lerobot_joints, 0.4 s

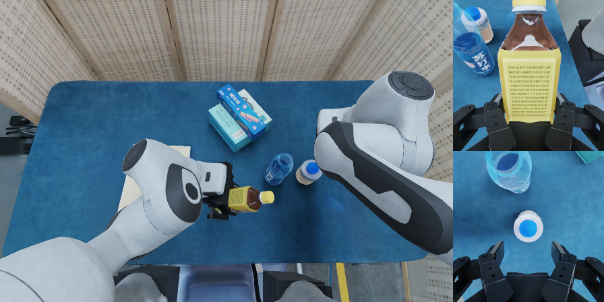R joints 10 -17 -15 -151 -6 134 -126, 408 -281 201, 0 0 -100, 99 -14 0, 62. L joints -19 -19 -15 -164 -71 140 74, 279 -24 165, -7 -60 -80, -100 8 3, 56. Camera 154 5 838, 37 0 -93, 5 -100 2
{"right_j1.pos": 10.5, "right_j2.pos": -16.9, "right_j3.pos": -15.2, "right_j4.pos": -150.9, "right_j5.pos": -6.3, "right_j6.pos": 134.3, "right_j7.pos": -126.5, "right_grip.pos": 73, "left_j1.pos": -19.1, "left_j2.pos": -19.2, "left_j3.pos": -15.1, "left_j4.pos": -163.6, "left_j5.pos": -70.9, "left_j6.pos": 140.0, "left_j7.pos": 73.7, "left_grip.pos": 66}

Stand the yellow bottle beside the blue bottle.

{"right_j1.pos": 10.5, "right_j2.pos": -16.9, "right_j3.pos": -15.2, "right_j4.pos": -150.9, "right_j5.pos": -6.3, "right_j6.pos": 134.3, "right_j7.pos": -126.5, "right_grip.pos": 74, "left_j1.pos": -14.0, "left_j2.pos": -0.8, "left_j3.pos": -2.6, "left_j4.pos": -152.2, "left_j5.pos": -84.8, "left_j6.pos": 119.5, "left_j7.pos": 102.2, "left_grip.pos": 19}
